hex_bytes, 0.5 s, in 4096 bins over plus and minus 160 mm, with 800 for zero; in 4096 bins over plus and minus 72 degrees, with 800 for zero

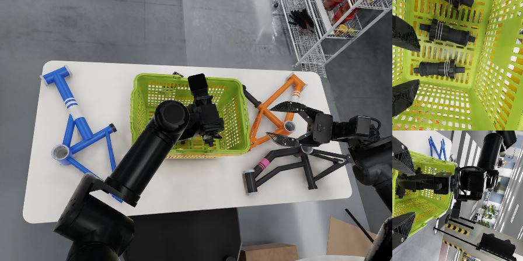R 332 603 271, -96 23 19, 12 -28 95, 67. L 188 771 286, 23 96 17, 94 -26 20, 49. Camera 894, 18 92 35, 98 -20 0

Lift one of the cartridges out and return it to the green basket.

80C81C80581A7FF7F44A27EB8238658157DE7FA79E
